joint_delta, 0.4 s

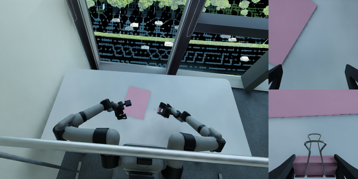R joints -34 64 -61 -100 27 -1 -29, 430 -147 68, 30 68 -67, 95 -31 11, 50. L joints -43 75 -56 -131 38 44 -38, 343 137 152, 1 -48 -88, -93 -33 17, 83. Camera -108 45 1259, 52 2 -85, 8 -100 2

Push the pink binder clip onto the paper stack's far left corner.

R505483488464459489581489 L568492542558646397563499
